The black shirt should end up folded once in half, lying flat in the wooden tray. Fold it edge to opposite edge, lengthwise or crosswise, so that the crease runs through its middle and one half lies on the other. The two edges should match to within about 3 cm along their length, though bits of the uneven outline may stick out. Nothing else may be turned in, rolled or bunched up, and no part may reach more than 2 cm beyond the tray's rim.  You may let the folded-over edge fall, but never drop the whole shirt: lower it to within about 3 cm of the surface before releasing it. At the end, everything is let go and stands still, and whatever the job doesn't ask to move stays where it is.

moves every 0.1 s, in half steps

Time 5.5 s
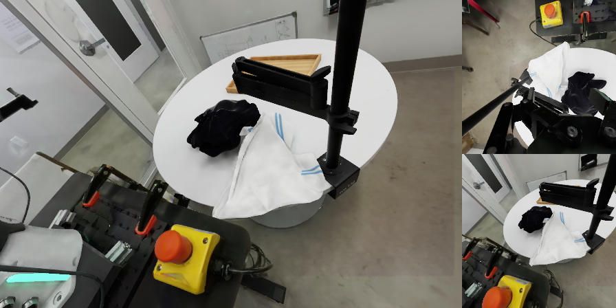C549 R472500316511598482411518541083e384408244

R493514527502514500500
R489528552504526499500
R486530560504528499500
R483536575504534499500
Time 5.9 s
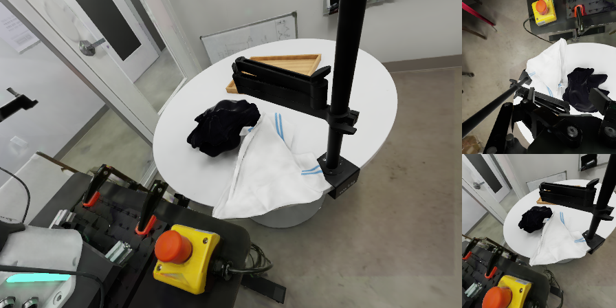C549 R470504321510598482415518550083e386407247

R485538585506540499500
R490530576506534499500
R492532582506536499495
R491534586506540499495
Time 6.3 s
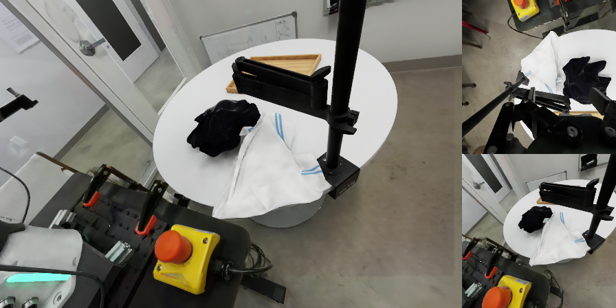C549 R468509330508598483426518565080e390406254

R492528576504536499500
R490532582504538499500
R491536586506542499500
R494530575506536501500
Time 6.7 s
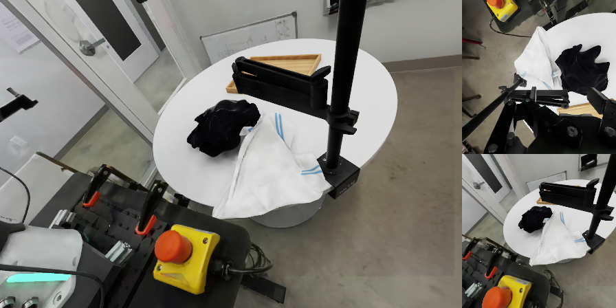C549 R466515340506598484439517578078e394406262

R492536580506538501500
R493540586506540501500
R494534575504534499500
R494538579504538499495
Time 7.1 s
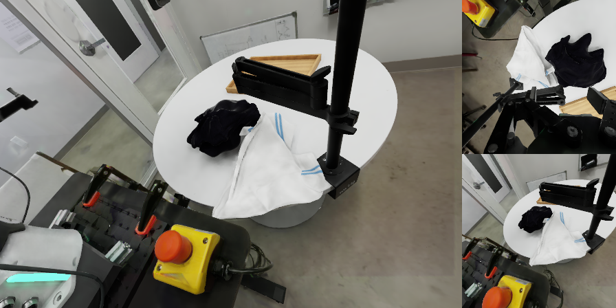C549 R464520350504599485454515587077e399407270

R495544583506542499495
R495536573506536501500
R498542577506538501500
R498546581506542501500
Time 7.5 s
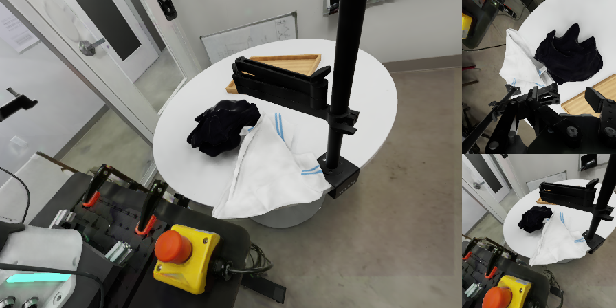C549 R464527359503599487471513595073e403408277

R499538571504534501500
R500546575504534501494
R500552581504536501494
R500552579504536501495
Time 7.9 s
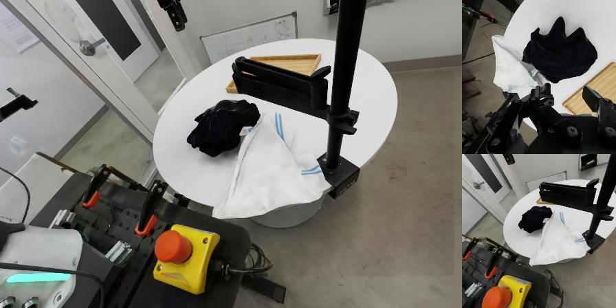C549 R463533368501599489487511599067e407411285

R503558582504538501500
R505564584506540499500
R507562582506538499500
R509566582506538501491
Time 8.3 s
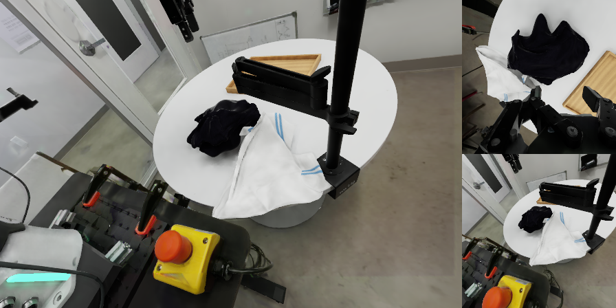C549 R464542378501600492505508600066e412416294

R511568581504538501491
R514566579504536501494
R516568579504538499496
R516572581506540499500
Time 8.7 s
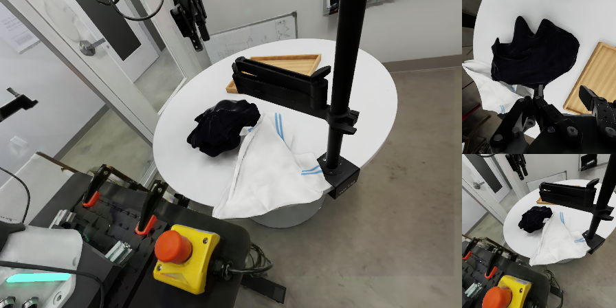C549 R465552387500600494522506597055e416423303

R518570576506538499500
R520572576506538499496
R522572576504538499500
R521570572504536499500
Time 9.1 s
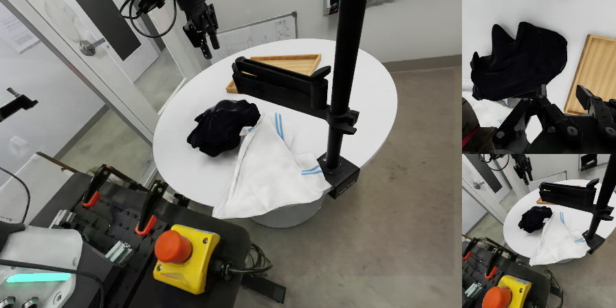C549 R467562396500600497539503592049e419430312

R518552558504526499500
R515546551504524499495
R514538545502522500495
R514532543502520500500
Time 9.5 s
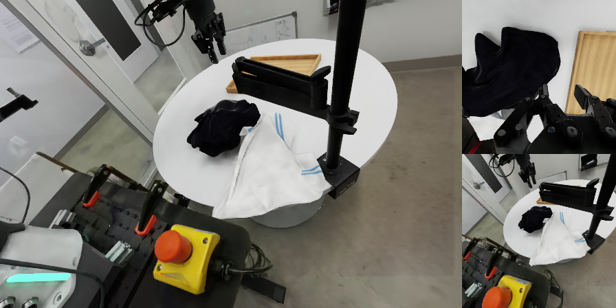C549 R469569402500600498549502587044e421437317

R511530539502518500500
R509526535502516500500
R508524529502514500500
R508520527502512500500
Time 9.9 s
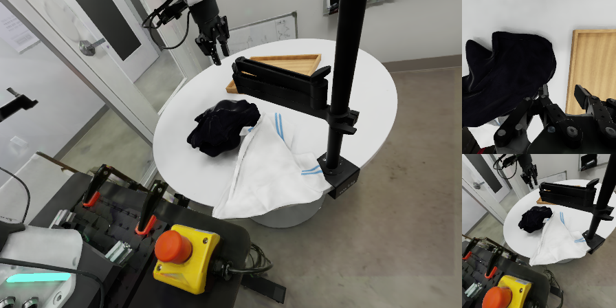C549 R470572405500600498554501584044e421441320

R507520525502512500500
R507518525502512500500
R505518524502510500500
R505514520502508500500
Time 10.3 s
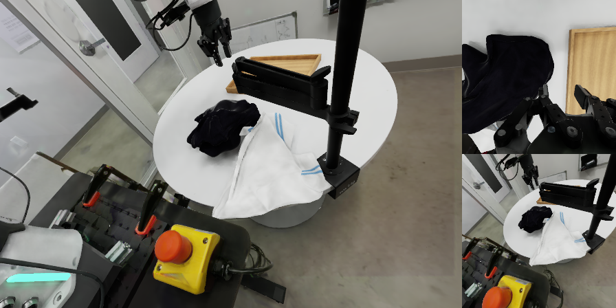C549 R470574407500600499557501582044e422443322

R502510516502506500500
R502506514
R502504512
R501502510
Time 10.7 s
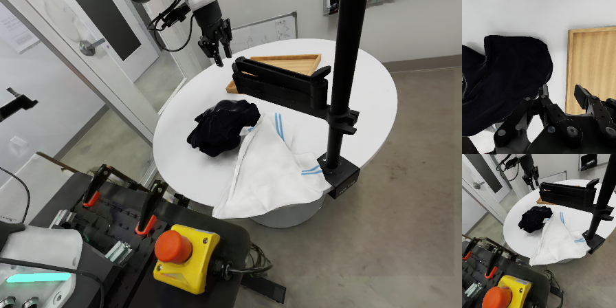C549 R471575408500600499558501582044e422444322

R501502510
R501504508
R501504506
R501502504
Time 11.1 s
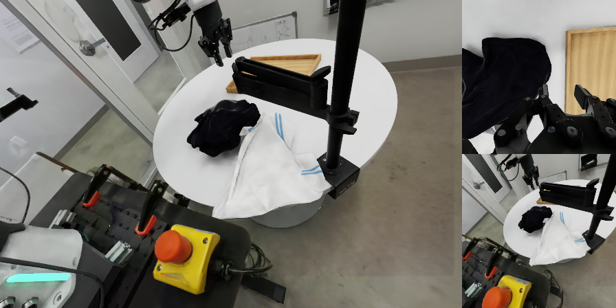C549 R471575409500600500559500581044e421445323

hold
hold
hold
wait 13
R503528492493500505500
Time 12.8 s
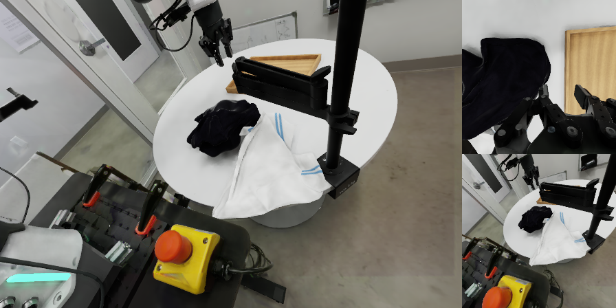C549 R471576409500600499559501581044e422446324

R506558487485500512500
R511580489482500514500
R520598495482500514500
R522610501480498517500
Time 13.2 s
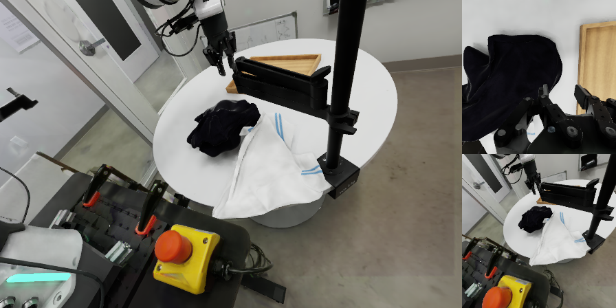C549 R470584404493599489560513579044e424453326

R521608505482498516500
R520606512486498514500
R516600516492496513500
R514590518493496511500
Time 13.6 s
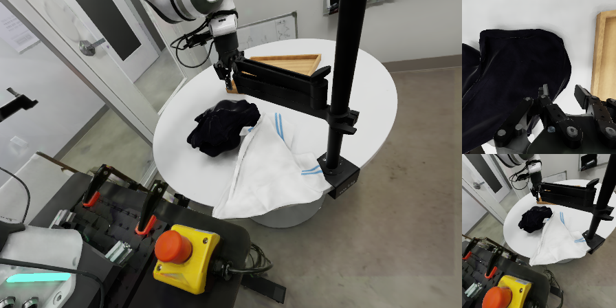C549 R472597403488597480559523577044e427466330

R512574517497496508500
R512562517501496506500
R510552517503498506500
R508542515503498506500
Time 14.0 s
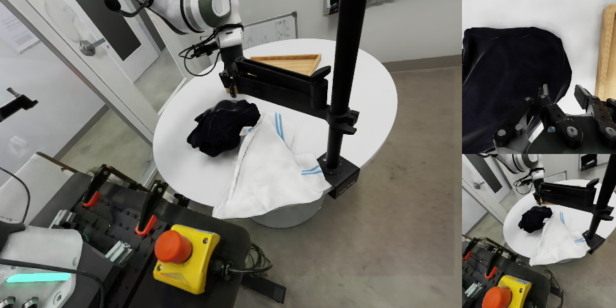C549 R472607404486596477559527577044e429478332

R508536513502498504500
R507532511
R507530509
R507530507
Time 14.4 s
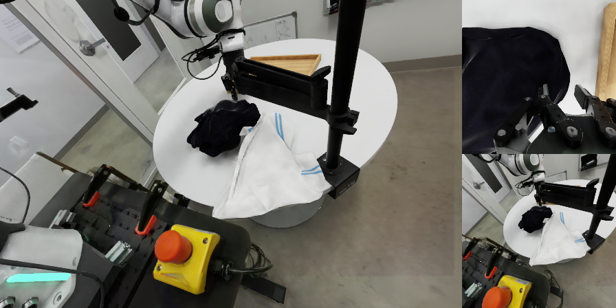C549 R472610404486596477558527577044e429482332

R507530505
R507526505
R507520505
R507514505
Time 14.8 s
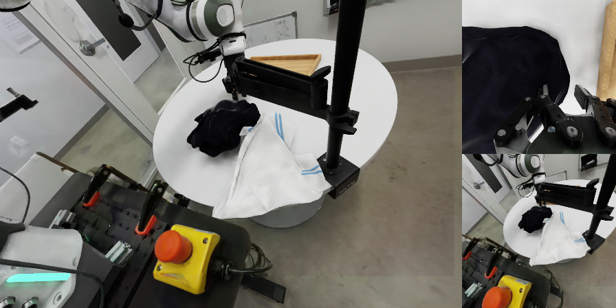C549 R472613405486596477558527577044e429485332

R505510505
R504508503
R504508503
R504506501
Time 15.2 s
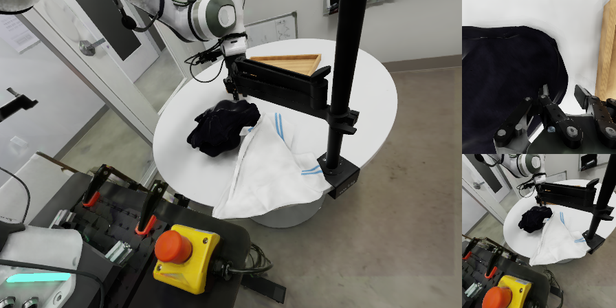C549 R473613405485596478558527577044e430486332

R502504500
hold
hold
hold
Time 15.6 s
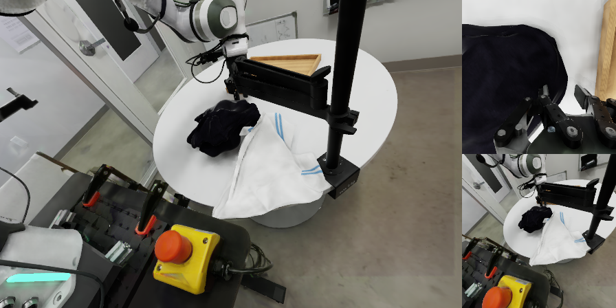C549 R473614405484596478557527577044e430487332

hold
hold
hold
R500500500500500500460
R500500500500500500460
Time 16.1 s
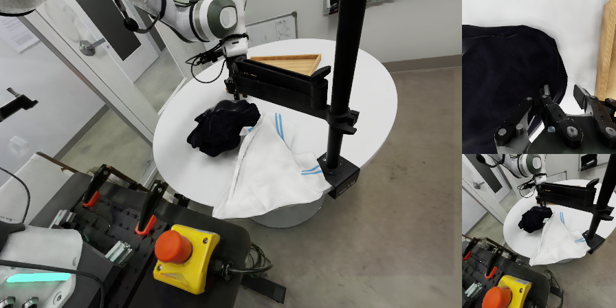C549 R473614405484596478557527577037e430487332

R500500500500500500460
R500500500500500500468
R500500500500500500477
R500500500500500500485
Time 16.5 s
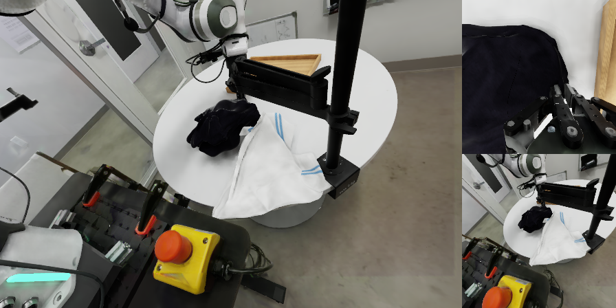C549 R473614405484596478557527577010e430487332

R500500498500500500490
R500500498500500500490
R500500498500500500490
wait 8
R502480500513498490490
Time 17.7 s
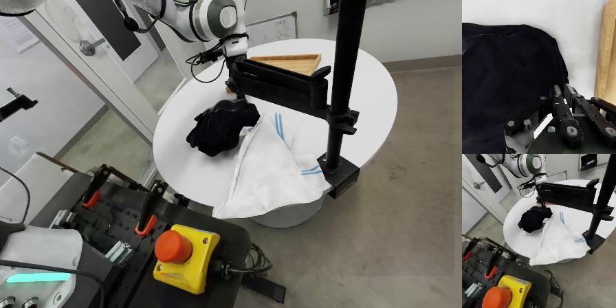C549 R473614406484597479557526578010e430485332

R502460502526496481490
R502436502537496473490
R495416495541494471490
R493396491541494471490
